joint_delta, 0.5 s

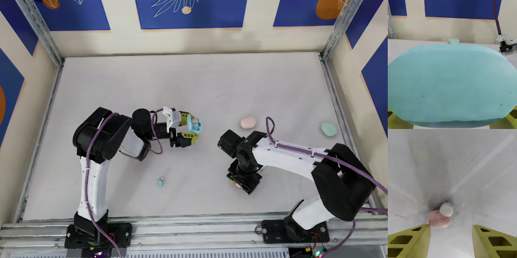R joints 44 85 46 -54 -5 89, 145 -149 27, -10 3 -99, -71 -70 5, 36. L joints -23 125 45 78 62 0, 330 -2 96, 8 -100 -3, -100 -8 4, 58. Camera -179 -1 959, 51 0 -86, -2 -100 -2

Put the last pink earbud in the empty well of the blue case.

R500512480556499490501 L500500500500500500491
